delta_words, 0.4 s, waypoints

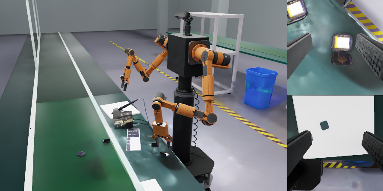R -177 726 2147, -23 97 -11, -33 2 94, 72. L 121 844 1414, 16 94 31, 89 0 -46, 65. Camera 912, 0 34 94, 100 0 0

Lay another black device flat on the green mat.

R right 2 down 1 tipaway 0 L right 12 down 1 near 21 cw 4 tipright 1 open 2
